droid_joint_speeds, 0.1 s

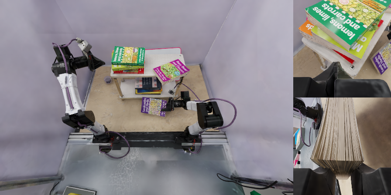R joints 6 87 27 5 -73 0, 205 -123 89, 7 97 -24, 57 -24 -79, 20. L joints 17 89 115 -59 68 31, 357 260 436, 58 -78 -23, -80 -60 1, 0. Camera -176 -3 952, 49 1 -87, 0 -100 -1

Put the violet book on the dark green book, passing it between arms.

[0.03, -0.27, -0.08, 0.10, 0.05, 0.92, 1.00, -0.03, -0.13, -0.12, 0.05, -0.05, 0.03, 1.00]
